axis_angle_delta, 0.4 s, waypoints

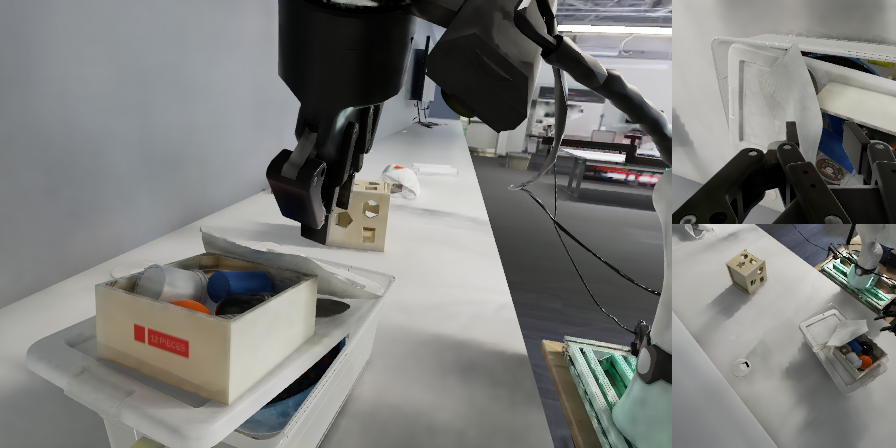R 442 298 253, 15 -48 -86, 14 88 -46, 39. Camera 354 611 341, 24 -93 -29, -96 -27 7

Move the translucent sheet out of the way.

position: -0.9 -3.5 -6.6; rotation: -0.71 0.60 -0.35 21.4; gripper: 4.0
